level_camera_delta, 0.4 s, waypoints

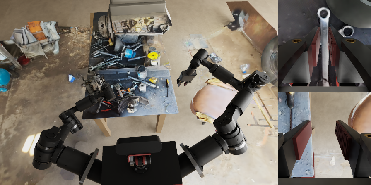R 312 1141 728, 0 98 21, 100 -1 7, 39. L -355 1246 644, -33 93 19, 50 0 87, 12. Camera 1271, -2 87 50, 100 2 0

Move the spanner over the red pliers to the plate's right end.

R500500500500500500502 L515444488497508500488
